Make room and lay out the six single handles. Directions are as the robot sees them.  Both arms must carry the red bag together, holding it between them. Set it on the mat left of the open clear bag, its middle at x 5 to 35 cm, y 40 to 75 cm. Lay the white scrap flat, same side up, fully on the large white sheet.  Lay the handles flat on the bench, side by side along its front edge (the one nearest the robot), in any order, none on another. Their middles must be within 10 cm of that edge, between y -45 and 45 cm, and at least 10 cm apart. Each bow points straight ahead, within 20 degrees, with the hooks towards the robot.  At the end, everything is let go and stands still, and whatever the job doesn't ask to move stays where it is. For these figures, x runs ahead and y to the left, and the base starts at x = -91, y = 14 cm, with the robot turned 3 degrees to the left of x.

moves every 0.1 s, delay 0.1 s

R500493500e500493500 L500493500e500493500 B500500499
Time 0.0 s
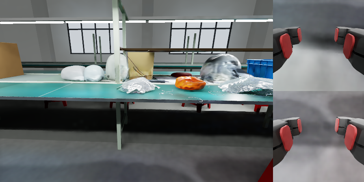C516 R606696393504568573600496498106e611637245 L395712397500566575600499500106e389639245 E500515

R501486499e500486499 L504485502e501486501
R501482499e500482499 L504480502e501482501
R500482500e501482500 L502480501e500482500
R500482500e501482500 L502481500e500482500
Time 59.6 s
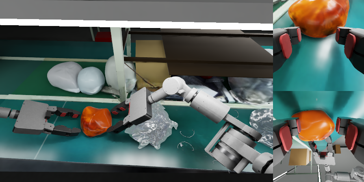C546 R472674349429570501497499400106e593603294 L409685351573564521528500404106e346607261 E500546

R532450496499502501500 L481477497
R532454499497504501500 L482471495
R527468501489513504500 L484469494
R521479501483521507500e521520484 L484469493
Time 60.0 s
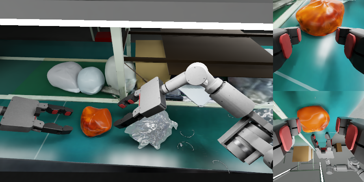C546 R483653348426567503488492401106e606604295 L401674349573564521528500404106e342602261 E500546

R519484503480524508500e518525479 L487468493
R520486503480524508500 L490467494
R521486503480525508500 L497466496497498499500
R521487503480524508500 L503465496494496497500
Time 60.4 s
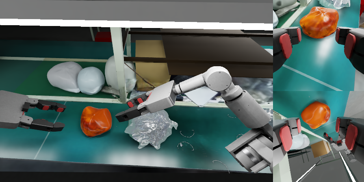C546 R490647349421560511459461418106e614612288 L397660347573564521529498404106e339596260 E500546

R521487503480524508500 L511467497492495496500
R521486504480524508500 L516469499491495495500e502494508
R521486503480524507500e503515479 L519470500491495495500e504495510
R522487504480524507500e499514480 L520471500491495495500
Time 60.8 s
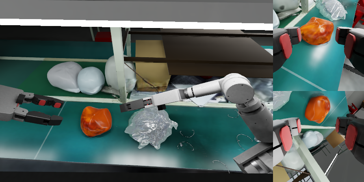C546 R499641350420556522441435452106e619619280 L402646346576562519536484408106e337592261 E500546

R522488504480524508500 L522472500491495495500
R522488504480524508500 L523473500491496495500
R523489503481524508500 L523473500491496496500
R523489503481524508500e489506489 L524473500492495496500
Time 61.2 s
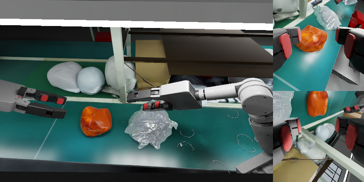C546 R508635351423555534441420496106e618623275 L412635346579559516541469414106e338590264 E500546

R524491504480523509500e487506490 L523477500491495495500
R523490504480522511500 L520481500489494494500
R521492503482518517500 L515486500487493493500
R519494503484515522500 L512489500486493493500
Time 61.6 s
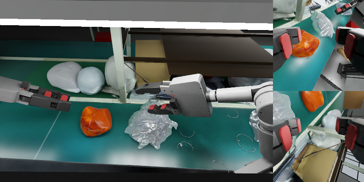C546 R517630353425552542461415535106e614628268 L420626346582555515545453424106e338588266 E500546

R519496502484514524500e492521452 L512490500486493493500
R519495503484515525500e487519450 L512489500486492492500
R518495502484515525500e485515450 L512490500485492492500e505506501
R519496502485514525500 L512491500485492493500e505506501
